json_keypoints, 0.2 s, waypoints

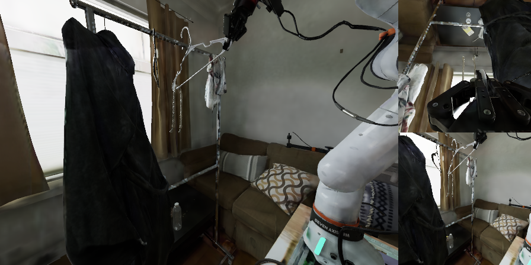R 356 208 1093, 53 6 -85, -16 99 -3, 6. Camera -32 646 862, 78 -60 -19, -61 -79 0
{"arm": {"points": [292.4, 201.0, 1194.2, 358.0, 195.6, 1093.0, 353.9, 221.1, 1092.3]}}

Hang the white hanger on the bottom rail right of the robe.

{"arm": {"points": [250.5, 211.4, 1164.7, 301.9, 205.4, 1055.9, 300.7, 225.3, 1056.1]}}
